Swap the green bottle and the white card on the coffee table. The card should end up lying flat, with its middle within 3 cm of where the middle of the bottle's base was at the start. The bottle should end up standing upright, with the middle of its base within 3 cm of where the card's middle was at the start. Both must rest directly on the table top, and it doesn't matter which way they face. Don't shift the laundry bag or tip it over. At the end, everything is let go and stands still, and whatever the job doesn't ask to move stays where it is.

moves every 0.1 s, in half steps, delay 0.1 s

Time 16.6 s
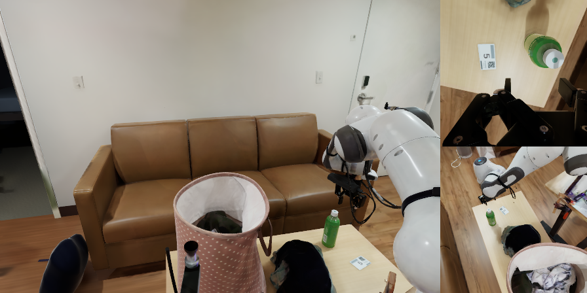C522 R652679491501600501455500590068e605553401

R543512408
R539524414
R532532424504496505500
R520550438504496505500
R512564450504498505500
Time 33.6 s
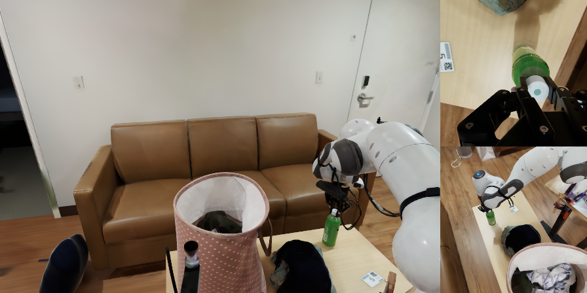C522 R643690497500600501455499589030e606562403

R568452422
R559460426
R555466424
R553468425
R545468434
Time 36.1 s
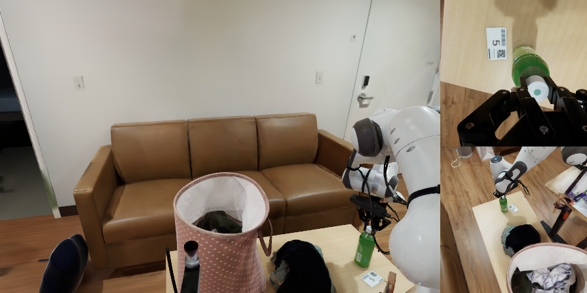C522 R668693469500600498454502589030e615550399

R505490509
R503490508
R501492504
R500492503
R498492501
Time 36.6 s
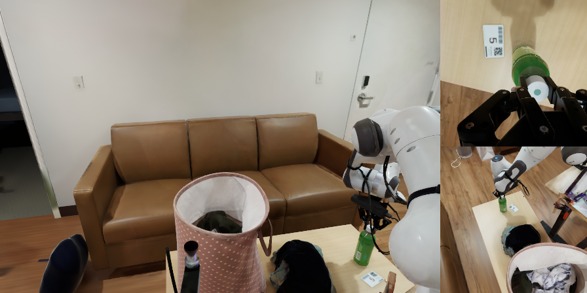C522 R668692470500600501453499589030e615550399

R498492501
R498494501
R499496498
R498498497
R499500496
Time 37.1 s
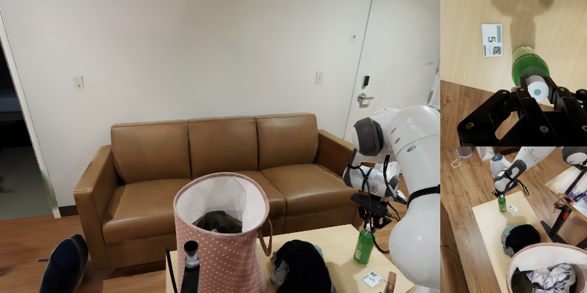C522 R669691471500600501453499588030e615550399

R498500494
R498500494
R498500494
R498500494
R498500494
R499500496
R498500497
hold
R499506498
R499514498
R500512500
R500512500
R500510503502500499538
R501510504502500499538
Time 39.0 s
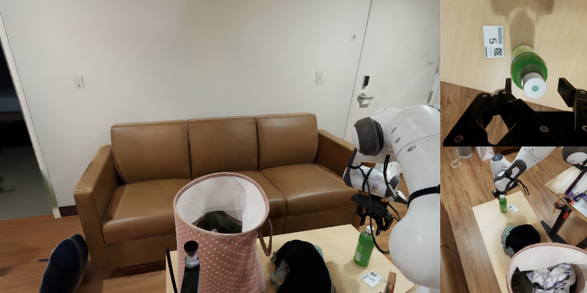C522 R668691470499600501454499589069e615549399

R501514502
R504512502
R504508505
R505504506
R505502509
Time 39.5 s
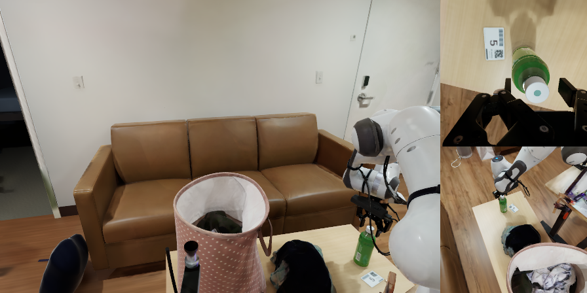C522 R668693469499600500454499589068e615550399

R503500508
R502500506
R501452502500500497521
R500406500500500497521
R499360496499500498517
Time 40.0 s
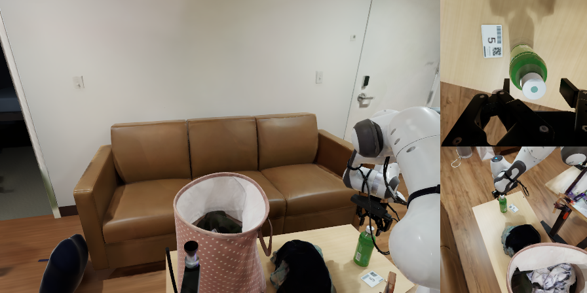C522 R669692471500600502454498589076e615550399

R495328486497500500508
R485360471494500502500
R481408459491500502500
R480456452488502501500
R483486449487500500500
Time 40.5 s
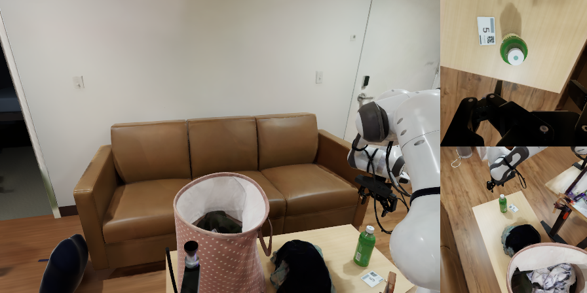C522 R670671476500600506454494588089e613538395

R487494454487500500500
R489490460489500499500
R489486470492502499500
R491484482
R494486489
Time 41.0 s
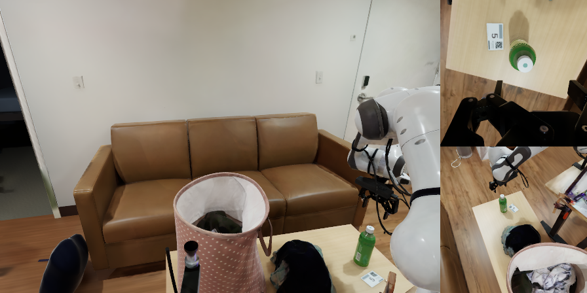C522 R669671471500600501453499588089e612536394

R498492494
R502498499
hold
R502504503
R501504504
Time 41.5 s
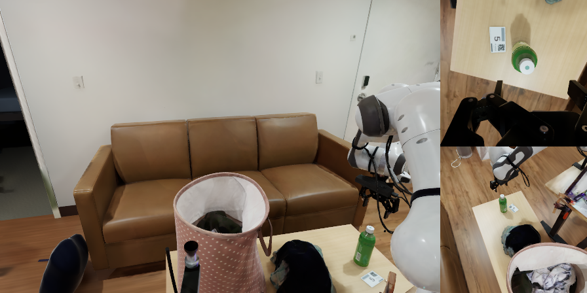C522 R668669470500600501454499589089e611534393

R502504506
R502504506
R502504506
R502504506
R502504506
R502504506
R502504506
R502504506
R502504506
R501504504
R502504503
R502502503
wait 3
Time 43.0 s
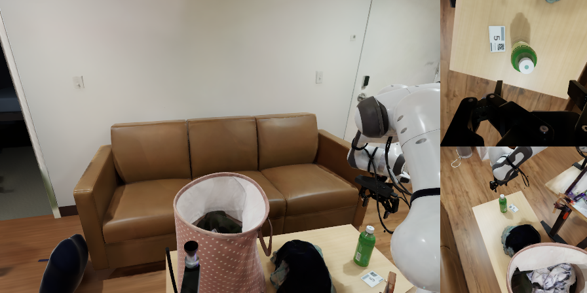C522 R668669470500600501454500589089e611535393

hold
hold
hold
hold
hold
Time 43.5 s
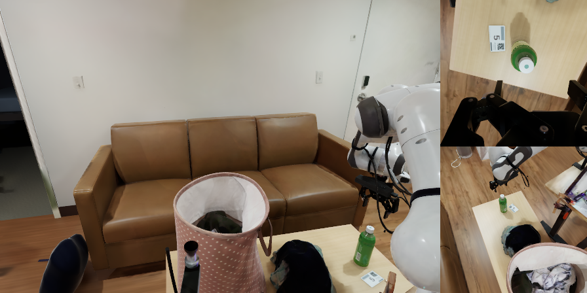C522 R669669470500600501454500589089e611535393

done
